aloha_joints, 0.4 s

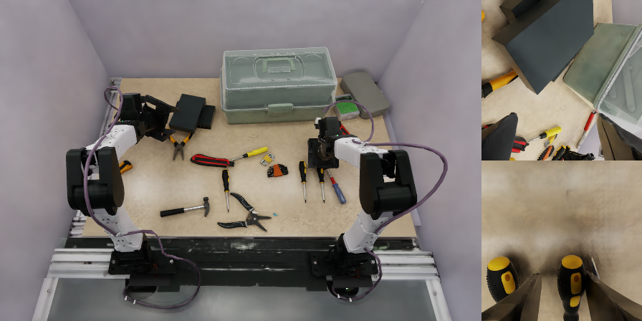R joints 8 101 55 -22 4 6, 340 -274 22, 37 -1 -93, -2 -100 1, 43. L joints 4 102 64 -5 22 -67, 461 244 128, 69 -32 -65, 56 -33 76, 82. Camera -159 14 975, 48 -1 -88, 0 -100 1
[0.068, 1.780, 1.118, -0.083, 0.376, -1.176, 0.88, 0.144, 1.763, 0.961, -0.378, 0.070, 0.112, 0.47]

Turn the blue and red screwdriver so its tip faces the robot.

[0.068, 1.780, 1.118, -0.083, 0.375, -1.176, 0.89, 0.126, 1.663, 1.121, -0.717, 0.065, 0.016, 0.47]
